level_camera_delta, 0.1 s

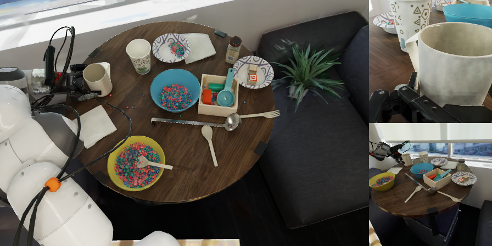R -306 820 578, 95 25 18, 18 0 -98, 88. Camera 861, 0 89 45, 100 0 0

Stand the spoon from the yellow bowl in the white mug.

R474477495500500500501
